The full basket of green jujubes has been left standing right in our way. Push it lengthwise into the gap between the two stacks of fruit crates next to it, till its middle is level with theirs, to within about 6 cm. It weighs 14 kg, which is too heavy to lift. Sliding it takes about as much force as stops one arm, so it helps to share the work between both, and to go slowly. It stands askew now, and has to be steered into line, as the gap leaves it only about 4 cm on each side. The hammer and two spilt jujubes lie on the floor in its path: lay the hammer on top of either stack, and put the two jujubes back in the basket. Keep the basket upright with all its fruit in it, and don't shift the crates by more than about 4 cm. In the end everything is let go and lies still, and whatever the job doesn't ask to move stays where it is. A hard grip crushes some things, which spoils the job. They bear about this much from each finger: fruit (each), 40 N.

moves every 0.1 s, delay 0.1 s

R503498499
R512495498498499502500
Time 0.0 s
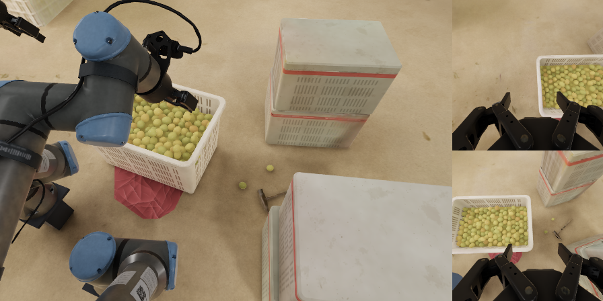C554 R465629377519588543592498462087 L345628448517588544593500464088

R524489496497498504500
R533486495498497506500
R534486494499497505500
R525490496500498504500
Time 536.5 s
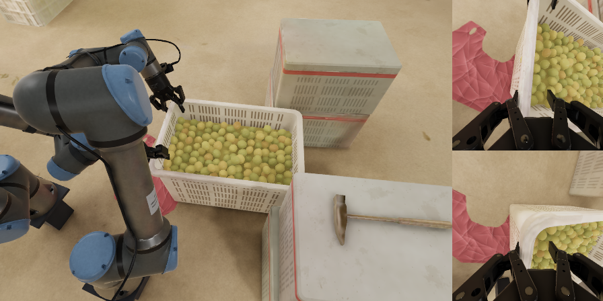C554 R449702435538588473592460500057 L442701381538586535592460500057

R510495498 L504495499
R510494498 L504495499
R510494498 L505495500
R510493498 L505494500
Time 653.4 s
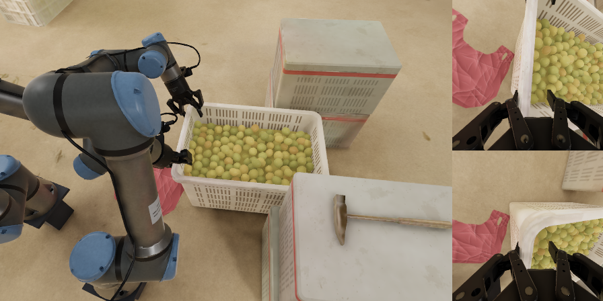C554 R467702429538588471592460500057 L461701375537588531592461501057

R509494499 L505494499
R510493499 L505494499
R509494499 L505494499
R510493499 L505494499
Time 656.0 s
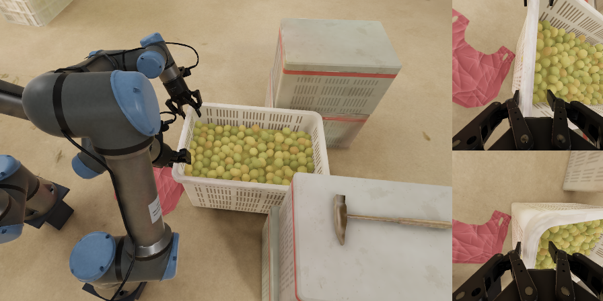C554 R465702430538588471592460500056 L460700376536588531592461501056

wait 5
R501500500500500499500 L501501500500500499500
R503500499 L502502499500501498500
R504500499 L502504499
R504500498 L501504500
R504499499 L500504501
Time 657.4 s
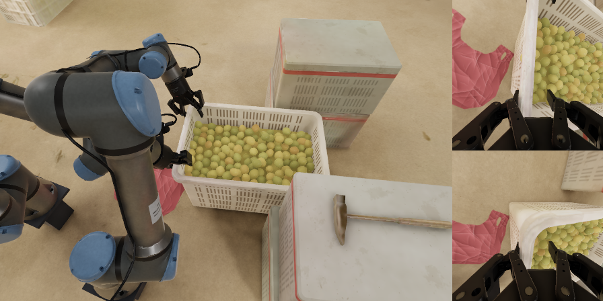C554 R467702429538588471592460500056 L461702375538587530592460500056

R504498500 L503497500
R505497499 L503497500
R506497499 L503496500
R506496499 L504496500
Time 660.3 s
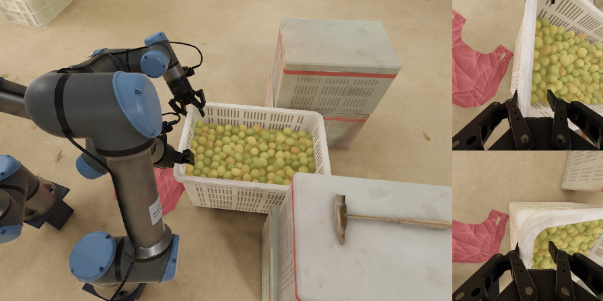C554 R468701429538588471592461500057 L463700375537588531592462500057

R500500500500500500500 L500500500500500500500
R500500500 L500500500
L496498503
R499501501 L498497503
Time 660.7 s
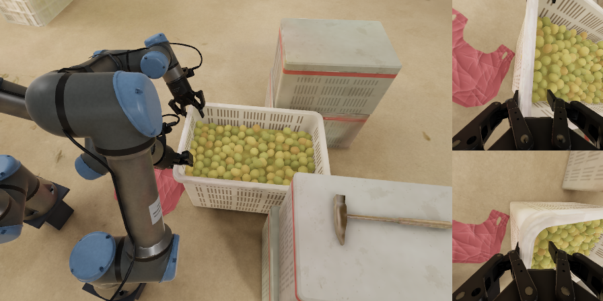C554 R468702429537588470592461500056 L462701375536588530593463500056

L496499502
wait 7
R501499501500500499500 L501501501
R501498501500500498500 L502502501501500498500
R501498500 L502503502
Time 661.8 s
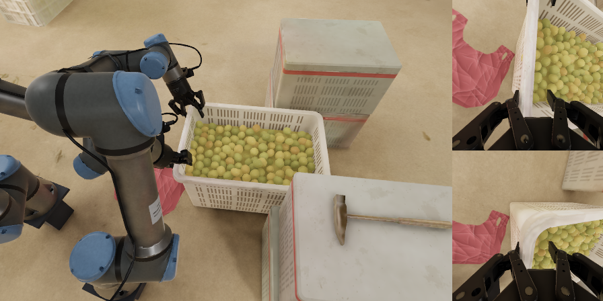C554 R468702429538588471592460500056 L461701375537588530592461500056

R501498500 L502504501
R502498500 L502502501
R503498500 L503500500
R504498500 L503497500
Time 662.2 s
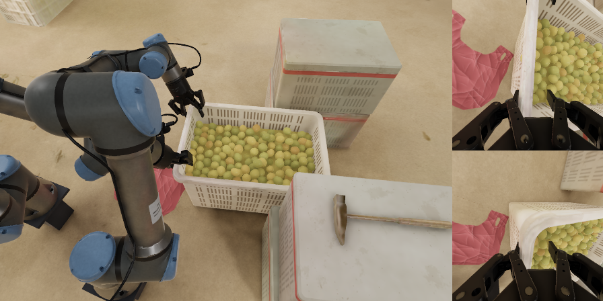C554 R468702429539587471591459500056 L462702376538587531592460500056

R505497500 L503497500
R506497500 L503498500
R507497500 L504497500
R507496500 L504496500
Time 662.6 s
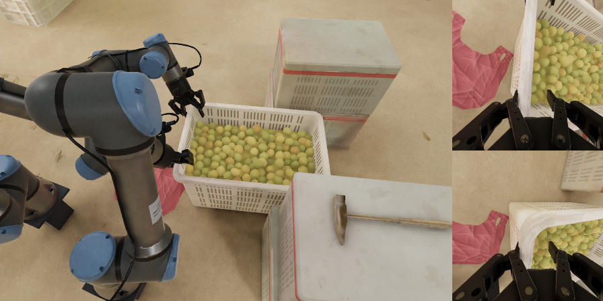C554 R468702429539587471592460500056 L463701376538587531592461500056

R507496500 L504496500
R507495500 L504495500
R507495500 L504495499
R508494500 L505494499
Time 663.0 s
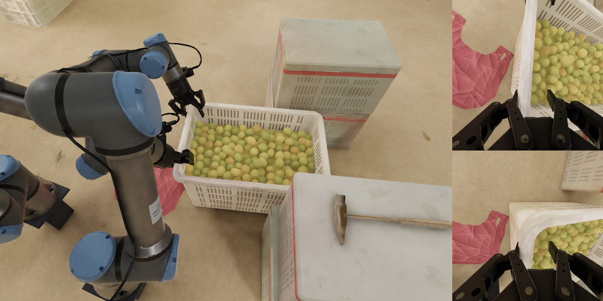C554 R468702429538588471592460500056 L463701376537588531592461500057

R508495500 L505495499
R508494500 L505494499
R508494500 L505494499
R508494500 L505494499
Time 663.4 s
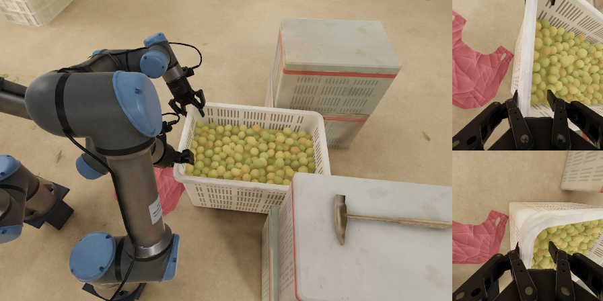C554 R468702429538588470592460500056 L463701376537588531592461500057

R508494500 L505494499
R508494500 L505494499
R508494499 L505494499
R508494499 L505494499
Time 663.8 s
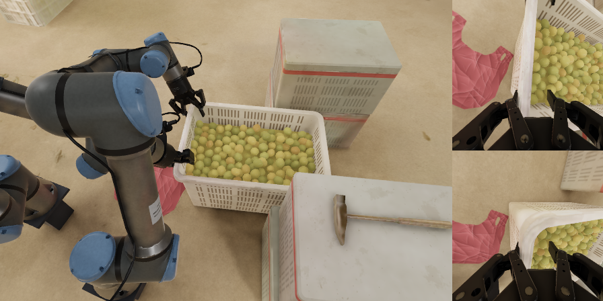C554 R469701429538587470592460500056 L463700376537588531592461500057

R508495499 L505494499
R508495499 L505495499
R508495499 L505495499
R508495499 L506495499
R508495499 L506495498
R509495499 L506495498
R508496499 L505496499
R500500500500500500500 L500500500500500500500
R500500500 L500500500
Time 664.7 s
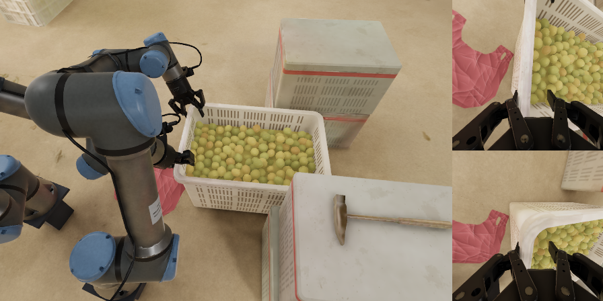C554 R468701429538588471592460500056 L463701375537588531592461500057

R498501500 L496503502
R495501502 L497501501
R495501502 L497501501
R497501502
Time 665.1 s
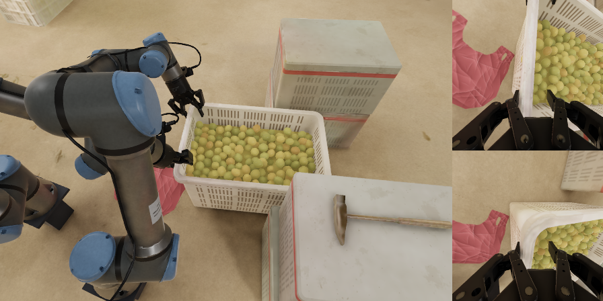C554 R467701430538587471592460500056 L462701376536588531592462500056

hold
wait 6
R502500499 L501501500500500499500
R503500498501500500500 L501502500500501498500
R505500497 L501502499
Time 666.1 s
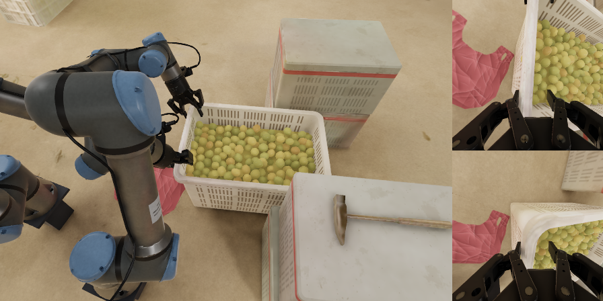C554 R467702430538587470592460500056 L462701375537588531592461500056

R505500497 L501502500
R505499498 L502500500
R503498499 L503498500
R504497499 L503497500
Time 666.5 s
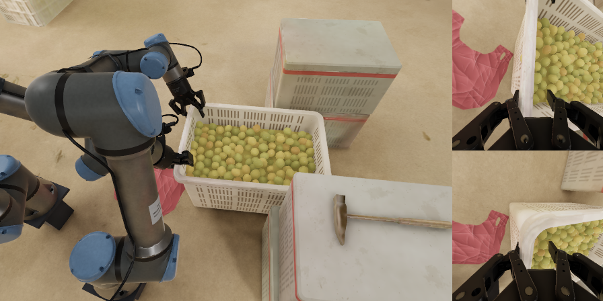C554 R468702429538588471592460500056 L463702375538587531592460499056

R505497499 L503497500
R506497499 L503497500
R506496499 L503496500
R507496499 L504496500
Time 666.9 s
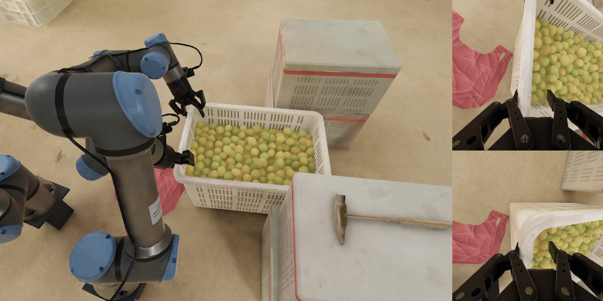C554 R468702429538588471592461500056 L463701375538587531592461499056

R507495499 L504495500
R507495499 L504495500
R507494499 L504494500
R508494499 L504494500
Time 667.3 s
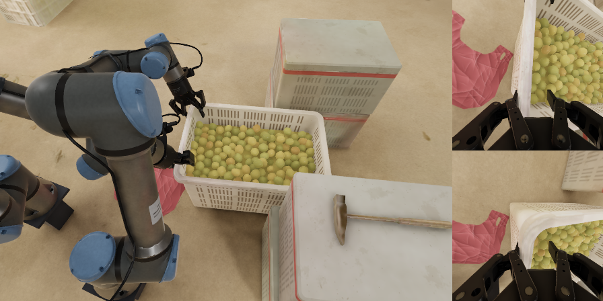C554 R468702429538588471592461500056 L463701375537588531592461500057

R508493499 L505493500
R508494499 L505494500
R508493498 L505493500
R509493499 L505493500
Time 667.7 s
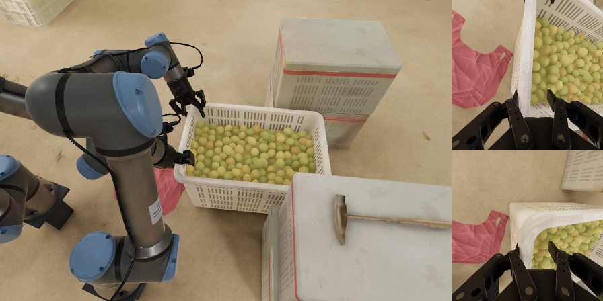C554 R469702429537588471592461500057 L463701375537588531592462500057

R508493499 L505493500
R509493499 L505493500
R509493498 L505492500
R509493498 L505492500
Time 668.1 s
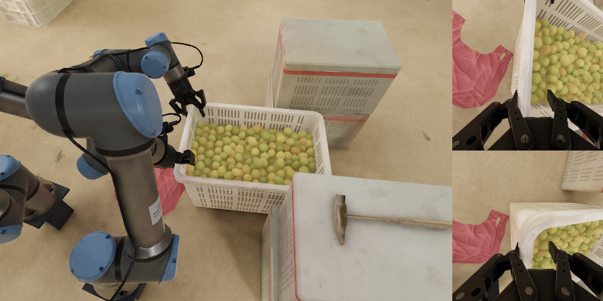C554 R469702429537588471592461500057 L464701375537588531592462500057

R508494498 L505493500
R508494498 L505494500
R508494498 L505494500
R509494498 L506494500
R509494498 L506494500
R509494498 L506494499
R509494498 L506494499
R509494498 L506494499
R509494498 L506494500
R509494498 L506494500
R510494498 L506494500
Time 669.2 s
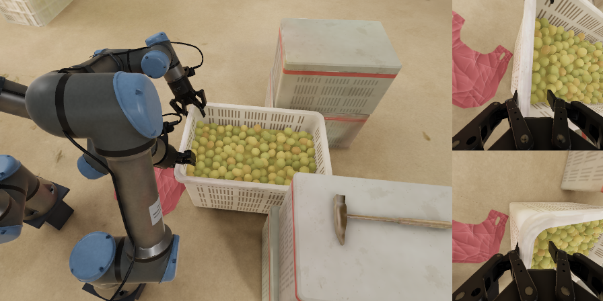C554 R469701429537588471592461500057 L464700375537588531592462500057

R509495498 L506495500
R508495498 L505495500
R509495498 L506495500
R509494498 L506494500
R509494498 L506494500
R509494498 L506494500
R509494498 L506494500
R509494498 L506494500
R509494498 L506494500
R509495498 L506494500
R509495498 L506494500
R509495498 L506495499
R509495498 L506495499
R509495498 L506494499
R509495498 L506494500
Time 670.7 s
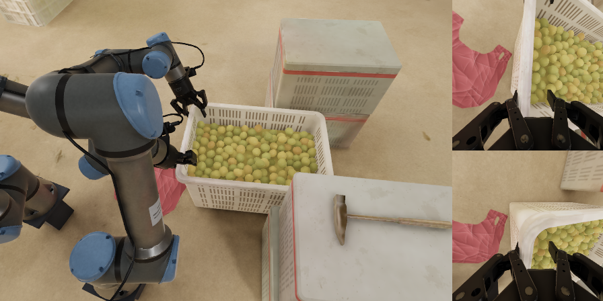C554 R470701429537588471592461500057 L465700374537588531592462500057

R509495498 L506494500
R510494498 L506494500
R509495498 L506494500
R509495498 L506495500
R509495498 L506494499
R509495498 L506494500
R500500500500500500500 L500500500500500500500
R500500500 L500500500
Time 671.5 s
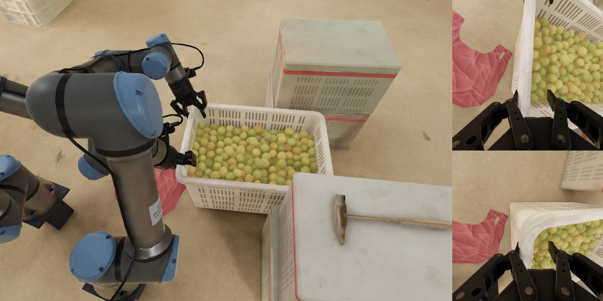C554 R470702428537588470592461500056 L465701374536588530593462499056

R496497503 L497498504
R498496502 L497499504
R497498502 L497499503
hold
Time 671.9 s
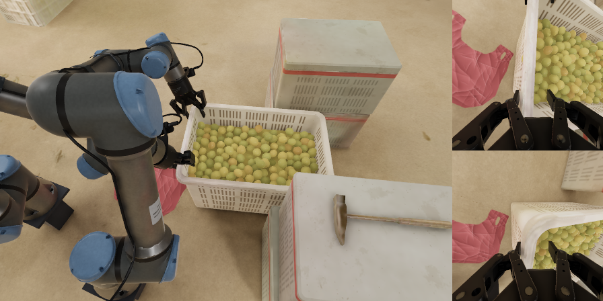C554 R469702429537588470592461500056 L464701375536588530593463500056

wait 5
R501499500501500499500 L501500500500500498500
R503499499501500498500 L502502500500499496500
R505498498 L502504499500499496500
R505498497 L502505499
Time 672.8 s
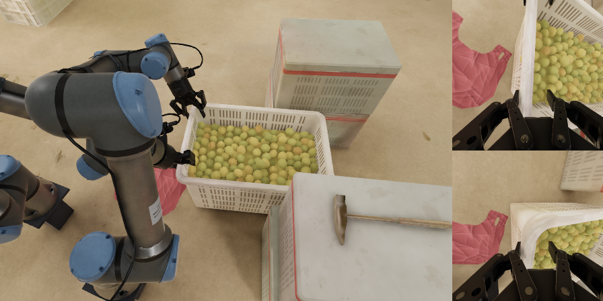C554 R469702429539588471592460500056 L464701375539587531591459500056

R504498498 L502502499
R504499499 L503500499
R504499499 L503498499
R505498499 L503498499
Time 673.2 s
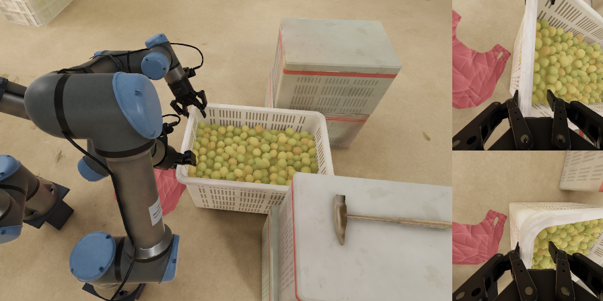C554 R470702428539588471591460500056 L465701375539587531591459500056

R506498499 L503498499
R507497499 L504497499
R507497499 L504497499
R507496499 L504496499
